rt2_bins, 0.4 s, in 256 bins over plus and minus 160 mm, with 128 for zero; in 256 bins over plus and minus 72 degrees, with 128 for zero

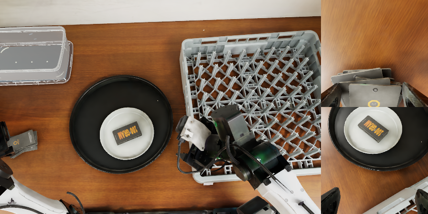R 201 -69 192, 30 60 -74, 89 -46 -1, 78. L 253 516 27, 0 0 -100, 90 43 0, 64. Camera 23 -7 900, 37 1 -93, -3 -100 -2

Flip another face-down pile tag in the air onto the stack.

0 128 128 128 128 128 128 41 129 128 128 128 128 128 133
